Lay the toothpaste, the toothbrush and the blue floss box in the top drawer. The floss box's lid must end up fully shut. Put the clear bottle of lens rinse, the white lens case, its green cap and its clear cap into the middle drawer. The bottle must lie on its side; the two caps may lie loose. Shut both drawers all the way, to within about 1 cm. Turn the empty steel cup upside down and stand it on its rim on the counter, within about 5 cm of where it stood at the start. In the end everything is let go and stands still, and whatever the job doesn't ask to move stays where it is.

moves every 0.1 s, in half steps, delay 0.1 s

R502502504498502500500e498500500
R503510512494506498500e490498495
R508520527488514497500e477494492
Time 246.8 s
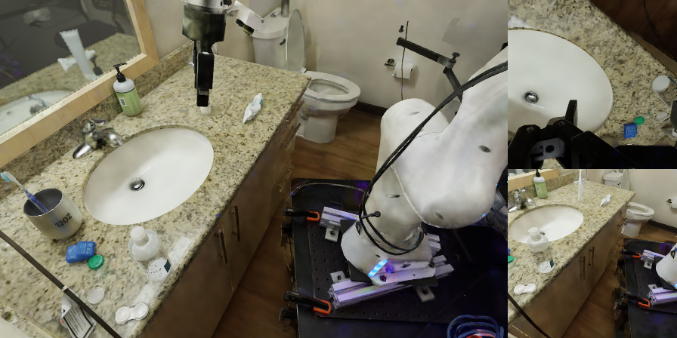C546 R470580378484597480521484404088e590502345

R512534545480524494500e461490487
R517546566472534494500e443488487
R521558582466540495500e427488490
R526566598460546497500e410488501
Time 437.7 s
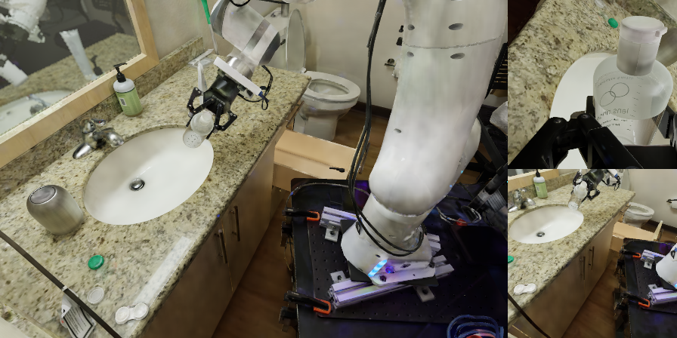C546 R460619404446550432420444522058e545511370

R642546724546494530490e525546590
R607542667538492523490e516540574
R643544682542492522490e530544579
R677548685547490520490e541548582
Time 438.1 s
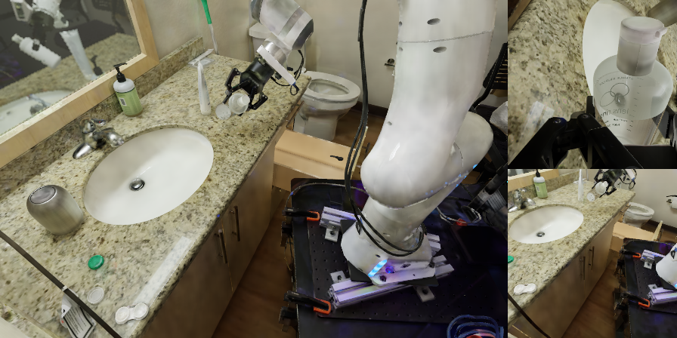C546 R482623434438555444428432512058e551514380

R723552695553488518490e557552585
R671542645539490513490e542546570
R684542630537490511490e551546568
R689544614538486507490e553548563
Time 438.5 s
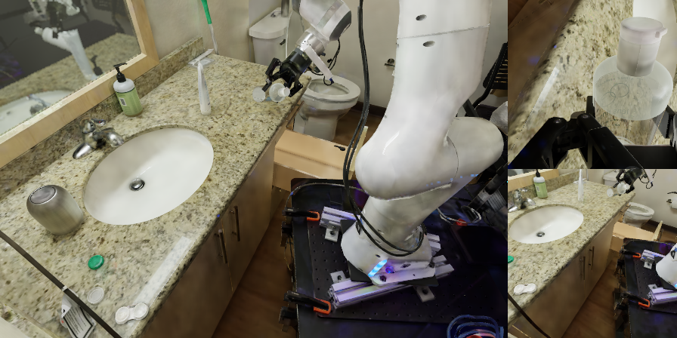C546 R513627458435562457432426496058e560518388

R710548610542484505490e559550561
R721546598540484503490e565550558
R710542578536484503490e564550551
R678538559530484502490e557546545
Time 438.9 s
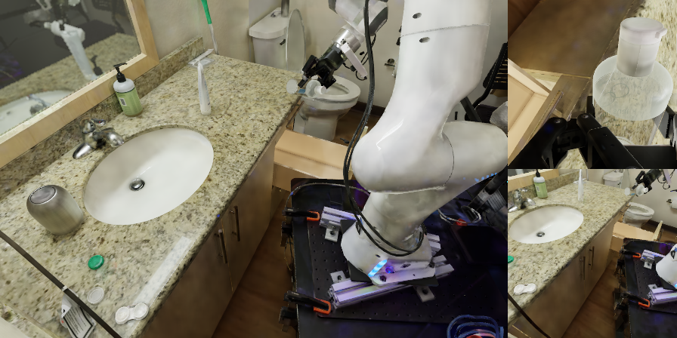C546 R545631471435569468433428481058e569521393

R631534543524484502490e541542538
R578530532516484501490e525536532
R532526525510484501490e510530529
R504524520508486501490
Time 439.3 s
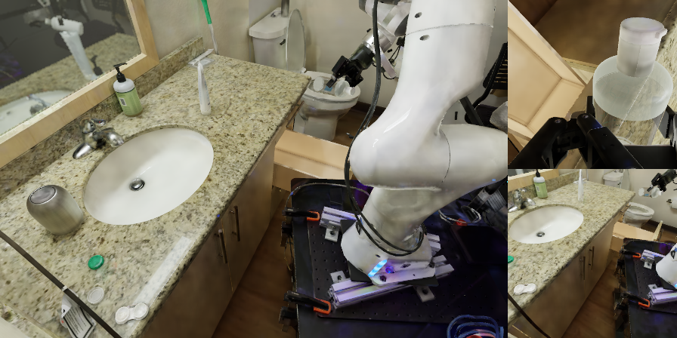C546 R567633476436572474433430473058e576524396

R494522520506488500490
R493520517506488500490
R495520516506488500490
R495520516506488500490
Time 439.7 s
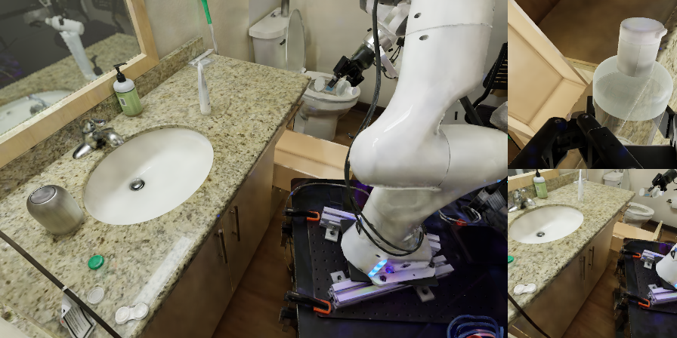C546 R568633476436572474433431472058e577525397

R495520514504490502490
R495516510502494502490
R498510506
hold
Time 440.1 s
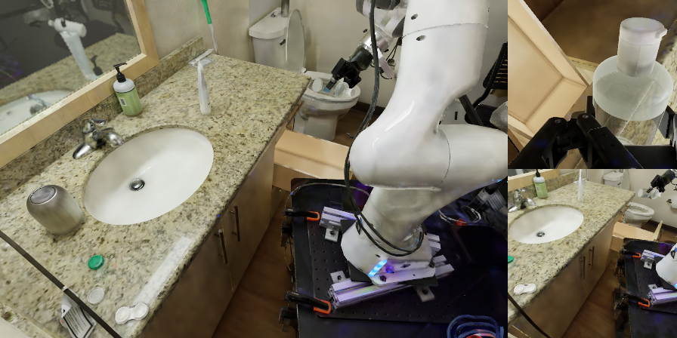C546 R567636478437572472435431468057e576527399

R500494500
R500492500
R500492498
R500494498
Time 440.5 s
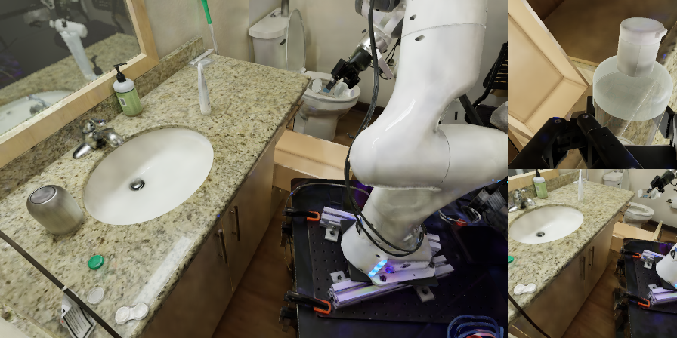C546 R567637478437572471435431467057e576528399

R500494496
R500494496
R500494496
R500494496
R500496498
R498496498
R496498498
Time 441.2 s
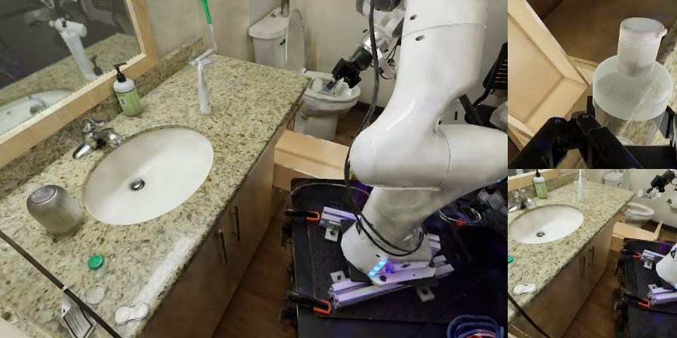C546 R568636479437572472436431467057e577528399

R496498496
R496500496
R496500498
hold
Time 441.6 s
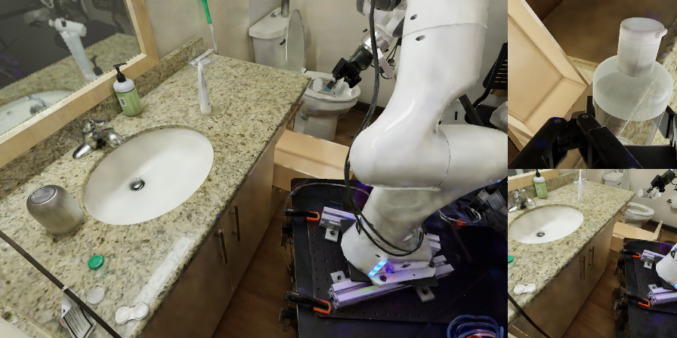C546 R568636478437572472436431467057e577527399

hold
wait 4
R500520502506496497490
R500538502510492497490
R500566502518484496490
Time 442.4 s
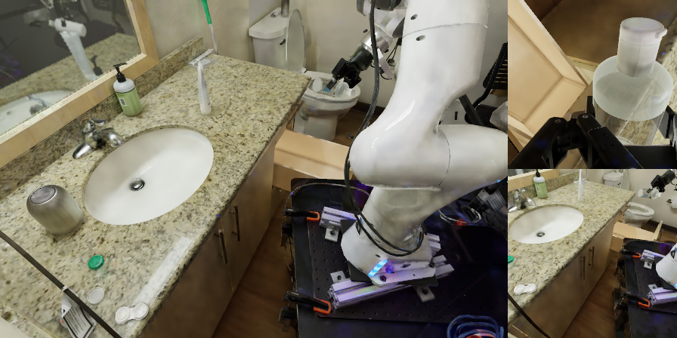C546 R567636478437572472436431467057e577527399

R500590500522476496490
R500578500518478496490
R504588502521476494490
R506596504525474494490
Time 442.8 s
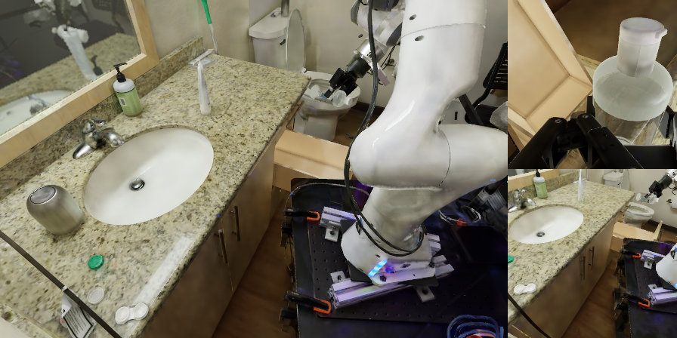C546 R567645478439575474437435457057e575528400

R507600507525472494490
R508608505527470494490
R508612505527468494490
R505608506527470494490
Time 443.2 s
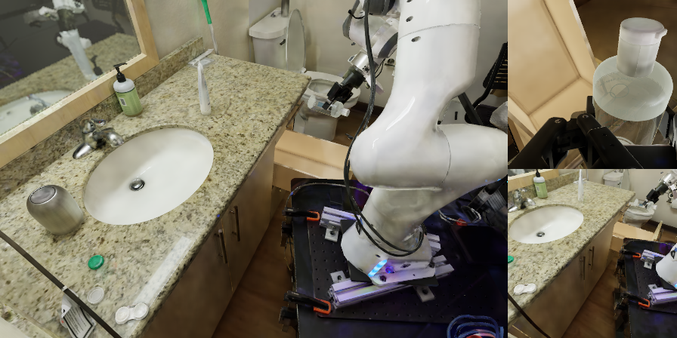C546 R567657477444580477441442444057e574531402

R503610506527470494490
R501610508527472494490
R501606508524474496490
R499608508522476496490
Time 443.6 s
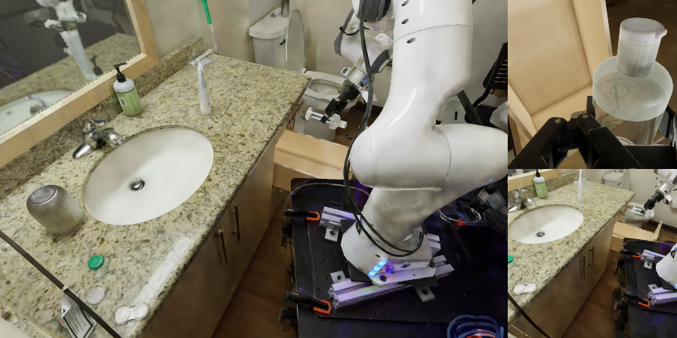C546 R567671477449584480447451431057e573536405

R497610508522476496490
R497606508520478498490
R494608505518480497490
R492612505516482497490
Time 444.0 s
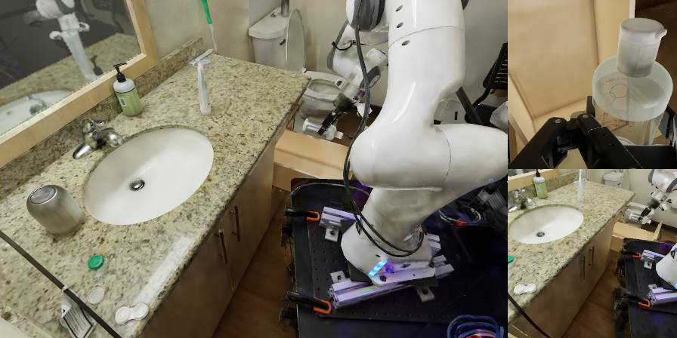C546 R566685477453586483453459422057e572541409

R491608507514484499490
R489610509510488499490
R487612511510490501490
R489608517508490501490
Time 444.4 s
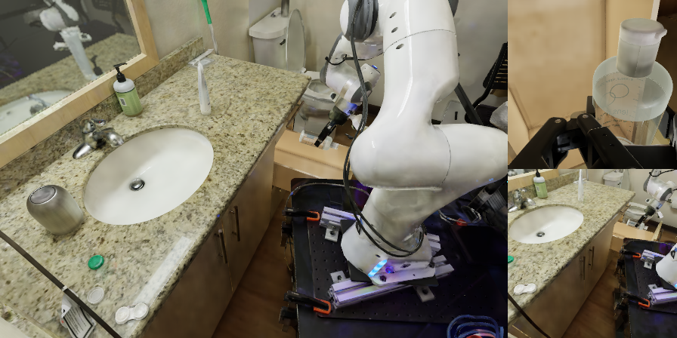C546 R564697475454588484456462419057e571547412

R487612517508492503490
R485614517506494502490
R485612517506494502490
R485616517506494502490
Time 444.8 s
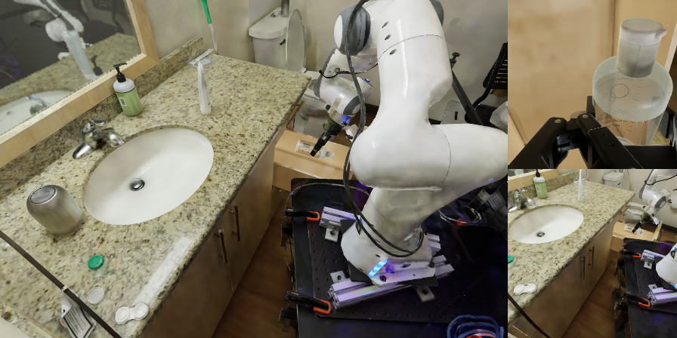C546 R562709474455588484457463418057e570556415

R483618517508494503490
R485614517508494503490
R483618515508496503490
R483620515506496504490
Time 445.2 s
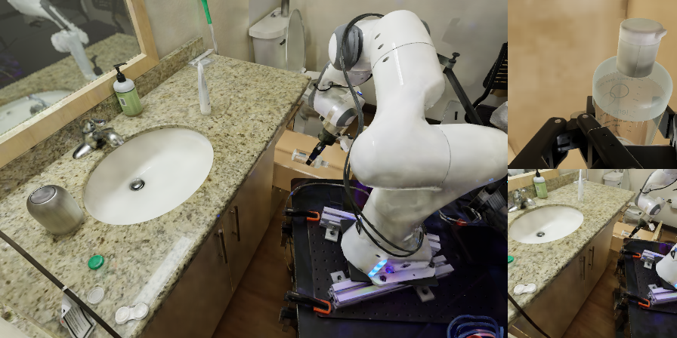C546 R558724473456588484457464417057e570569418

R487598515506496504490
R489590515506496504490
R491584515508496503490
R491578515508496503490
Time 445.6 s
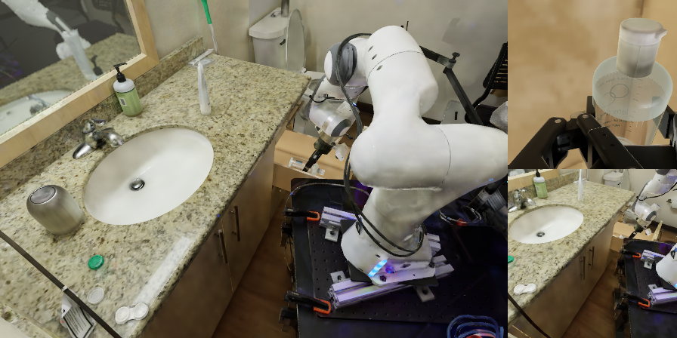C546 R556735472456588484457463417057e569579419

R491574513508496503490
R491566511506496504490
R493560511506496504490
R495554512506498502490
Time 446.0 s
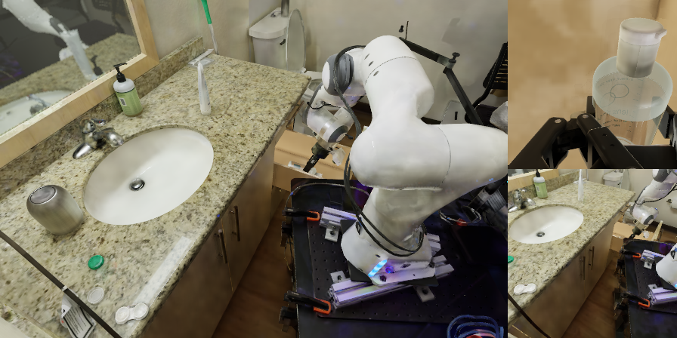C546 R555742472456588484458464417057e569586419

R495548510506498502490
R497540510504498502522
R499532508504498502522
R499528508504498502522
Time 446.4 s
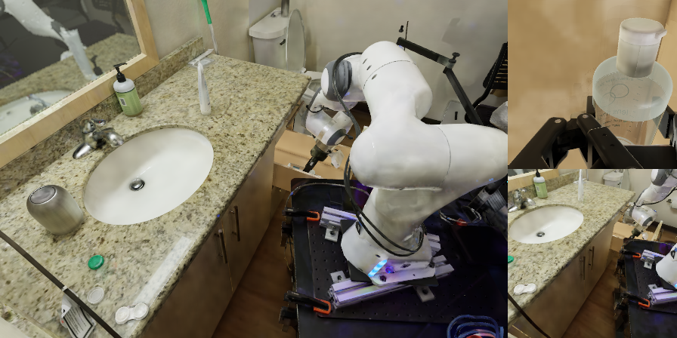C546 R554746473456588485458464417060e569589419

R500526506504498502516
R500526502504498502507
R500528498
R500526498
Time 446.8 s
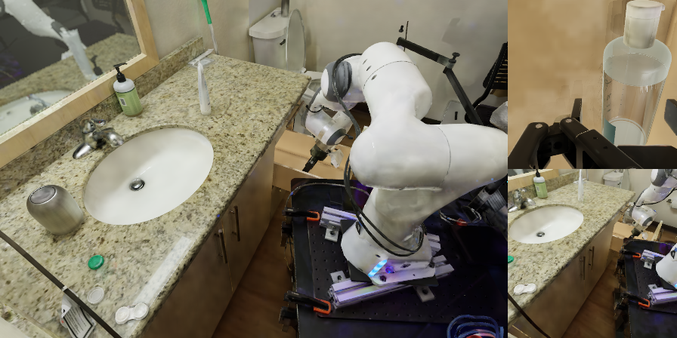C546 R554746474455588485458465416079e569590418

R502522500
R504514502
R502504504
R500498504
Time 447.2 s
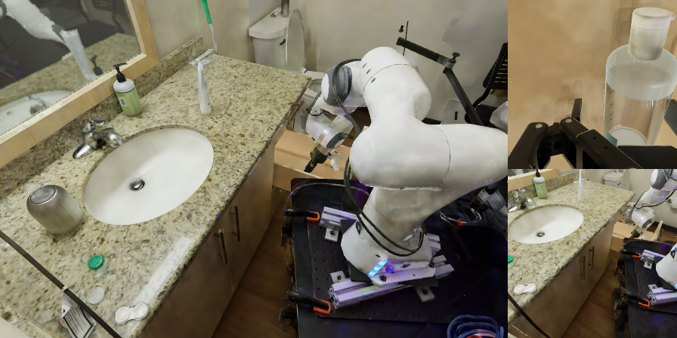C546 R554749473455588486458465416080e570593418

R500496504
R504480502
R508462501
R516432501
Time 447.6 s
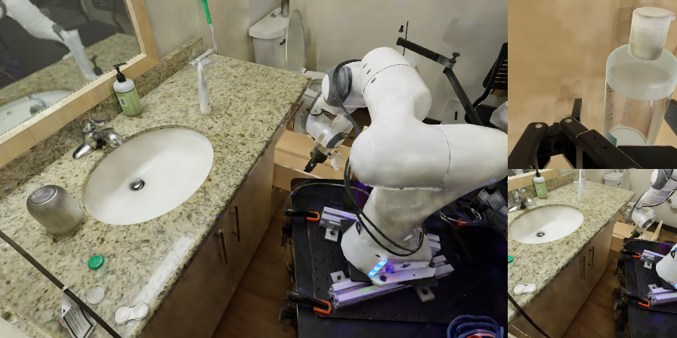C546 R554749474455588486459466415080e570593418

R522402502
R530366496
R535340487
R543320486494498500500
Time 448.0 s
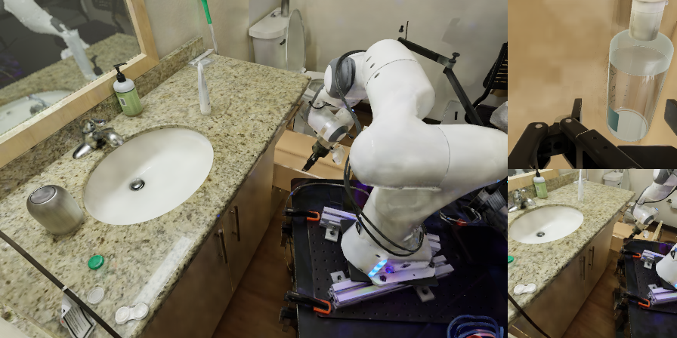C546 R556740478454588489458468415080e571586419

R532352475492498499500
R529352462490498501500
R530352454490496499500
R534342455490496499500
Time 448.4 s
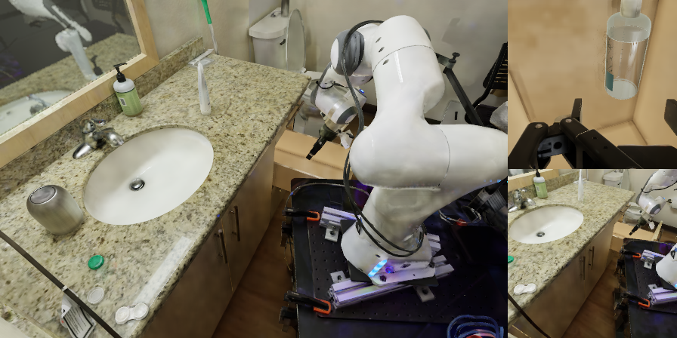C546 R561721483454588491458469415080e572569418

R534326453488500497500
R524362450488500497500
R521358444488504495500
R514356433485510493494
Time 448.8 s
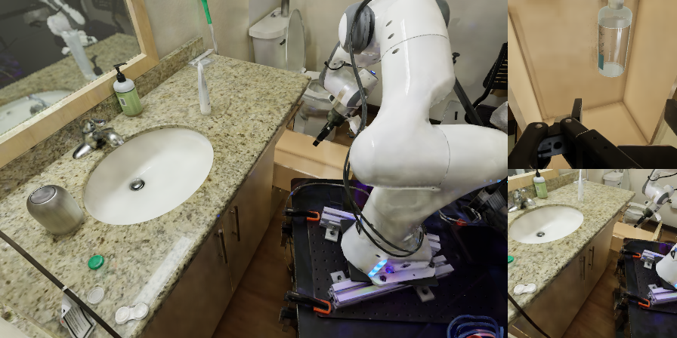C546 R565702484454588491458470414080e573554414

R512342427483516489494
R506372430485514491491
R500364422485520489500
R497360413485526487500
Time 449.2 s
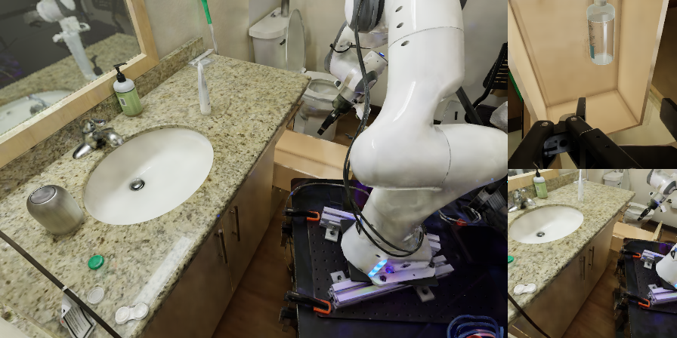C546 R567684482455589493453470417071e571540408

R494348403483532485494
R493378413485526487494
R489370411487528485495
R475376410487528485500
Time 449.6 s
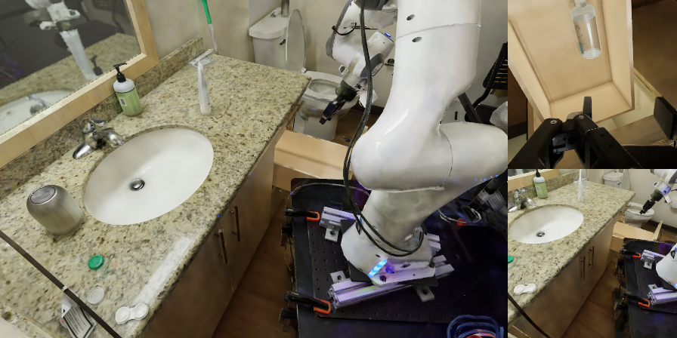C546 R566667477458591495442469424063e568525397

R462372407487528483500
R439388411487520483493
R429406418489514485493
R430430426491510487494
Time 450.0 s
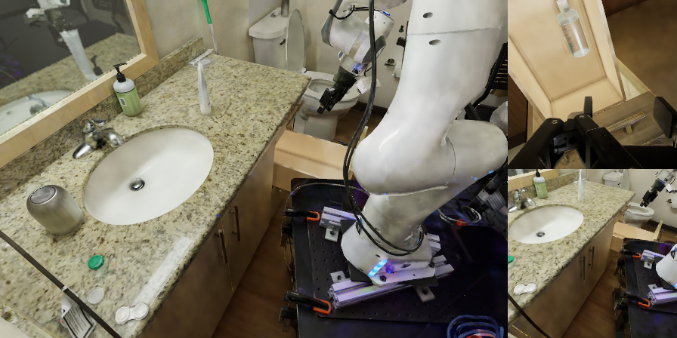C546 R560651471464593495434471431059e566514385

R455458436491508489500
R466476445491504491500
R474486452493504491500
R473488458493502493500
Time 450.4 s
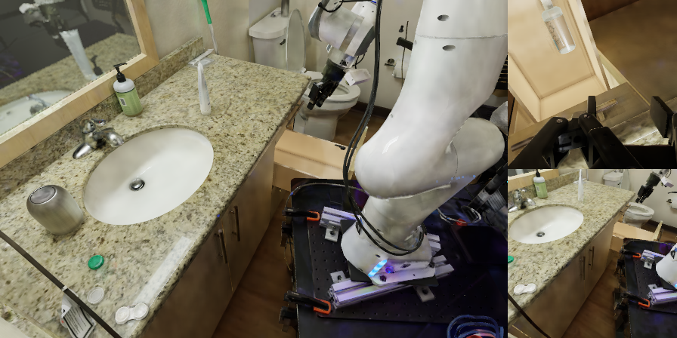C546 R551645466466594494433471432056e564510377

R473488460493502493500
R475488462493502493500
R479488462493502493500
R483488464495504494500
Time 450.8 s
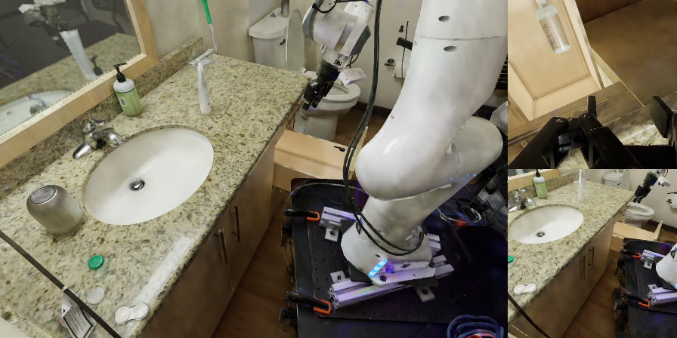C546 R546645465468594492433472431056e563509376

R485486465495504494500
R485486465495504494500
R487486465494504496500
R493488467494504496500
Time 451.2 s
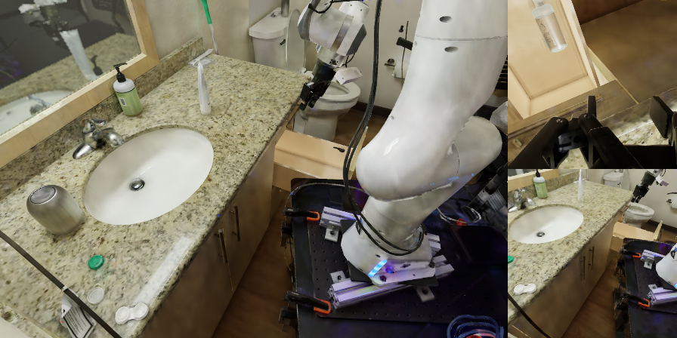C546 R543644465468595492434472430056e562509376

R499490468494504496500
R503490468494504496500
R503490468494504496500
R503490468494504496500
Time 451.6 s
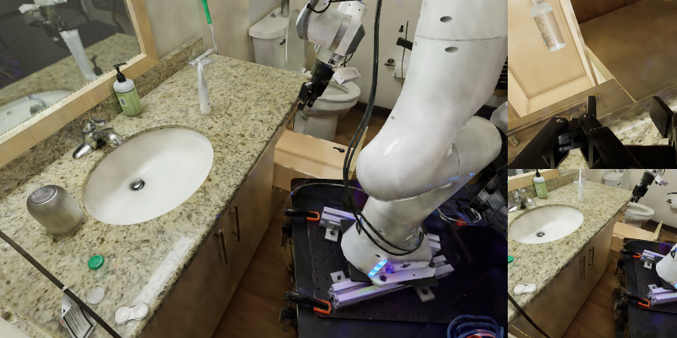C546 R542644464469595491434472430056e562509375

R500490470494504496500
R500492476496504498500
R501494484
R503498492
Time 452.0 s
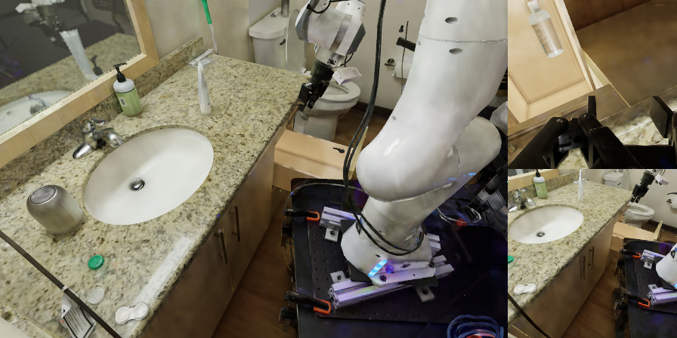C546 R542643461470595490433472432056e562508373

R504500498
R504502502
R502502504
R502502504
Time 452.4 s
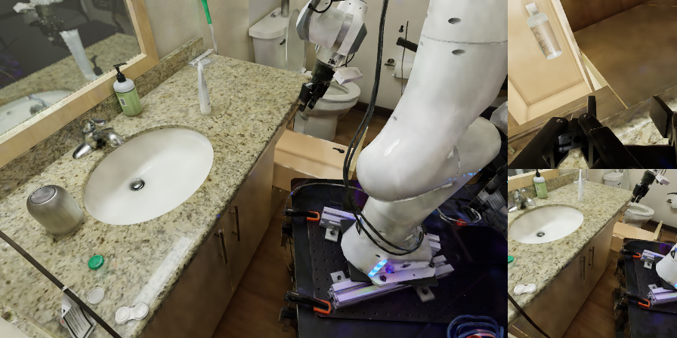C546 R543642460470595490432472432056e563507372

R500502504
R500502504
R500502504
R500502504
R500502504
R500502504
R500502504
R500502504
R500502504
R500502504
R500504504
R500504504
hold
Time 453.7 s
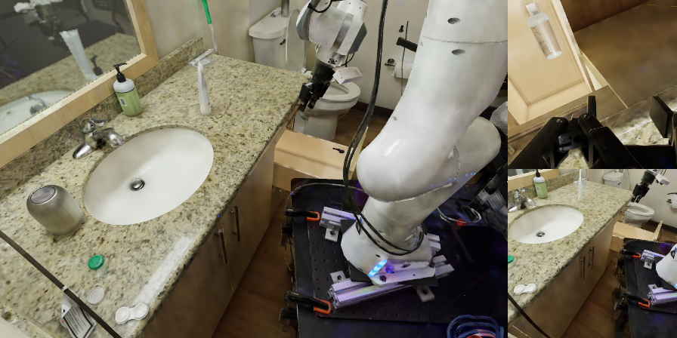C546 R542642460470595490432472432056e563507372

hold
hold
hold
hold
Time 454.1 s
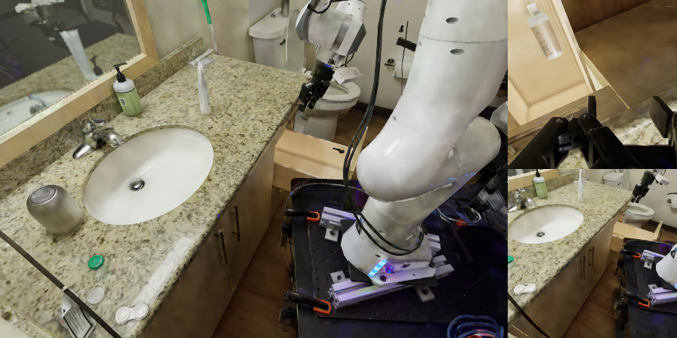C546 R542643461470595490432472432056e562508373

hold
R490498497e498498498
R461496491498494498500e490498495
R417494479498488496500e479498490
R365492461497482494500e465498483
R316488439497476490500e454498476
R277486409497470486500e444496467
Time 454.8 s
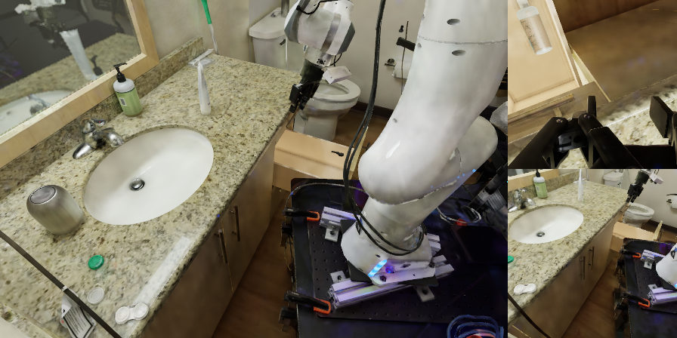C546 R531642457473595487437472428056e559508372

R249482377497466484500e439496457
R321484403499476488500e459496464
R317480379501474488500e459494457
R314478346505470486500e460494449
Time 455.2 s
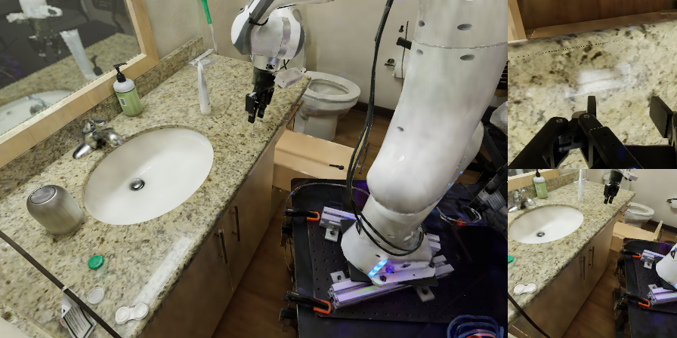C546 R495641441482597481449474418056e549508367

R286472292507464485500e457492434
R336476328507474491500e470492445
R338472294509470491500e473492436
R353470267511468491500e480492430
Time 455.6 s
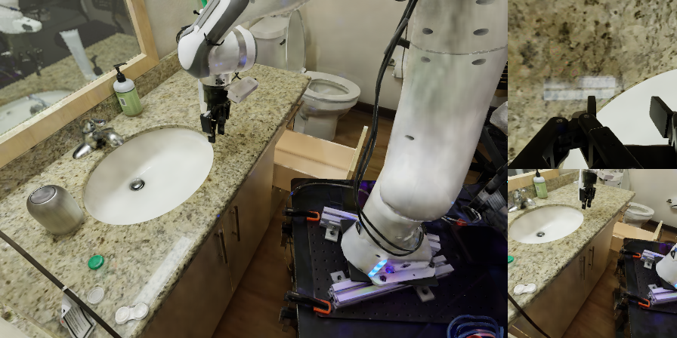C546 R465639413493598481464479409056e542508359

R398474325510476495500e490492445
R396470277512472495500e491492435
R409468244514470495500e496490427
R440472304510478497500e502492446
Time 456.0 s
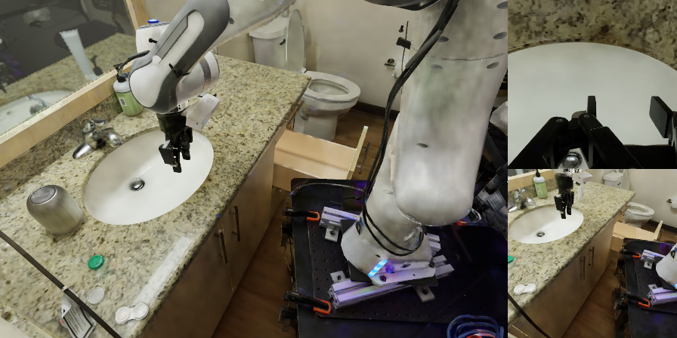C546 R448637385499599484478484404056e538508351

R449470269512476499500e507492438
R468468255514472501500e511490437
R482466228514470503500e516490431
R495470295510478503500e518492449
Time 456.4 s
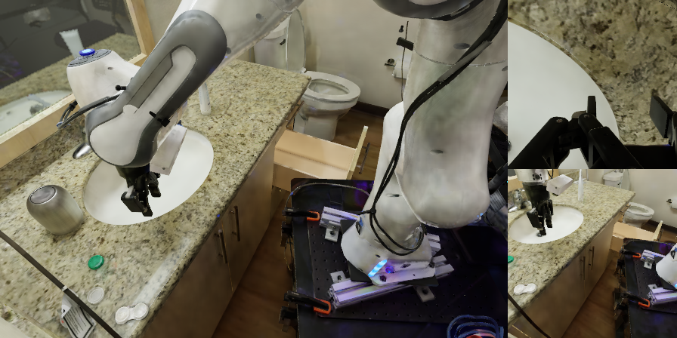C546 R437634344503600491495492400056e536507340

R512470304510480505500e522492454
R522472329510482505500e523492460
R530474336510484505500e523492464
R532476350508486505500e523492468
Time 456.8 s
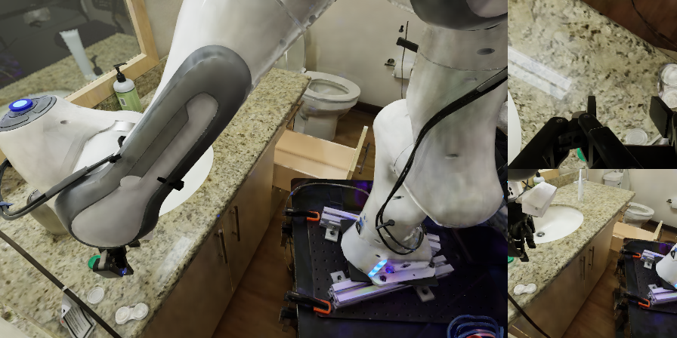C546 R437631311502600497509496400056e537507332

R531478394506490504500e522492480
R520482449e519492492
R511486489
R505488506
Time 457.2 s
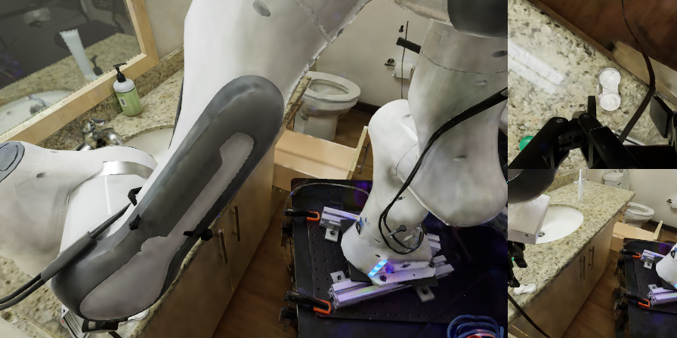C546 R440630294500600499516499401056e539507327

R505488508
R507488507
R507488507
R508490505
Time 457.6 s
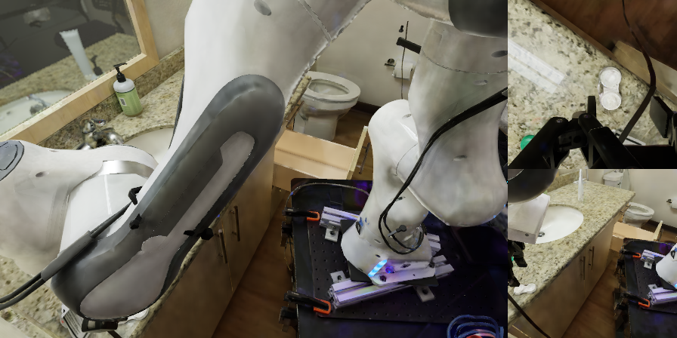C546 R440629294500600499516499401056e539507327

R508492505
R508498503
R508502501
R508504499
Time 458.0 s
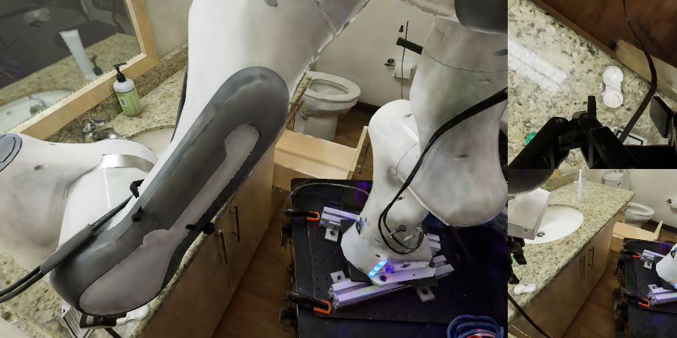C546 R440628295500600500515500401056e540506328

R506504499
hold
hold
hold
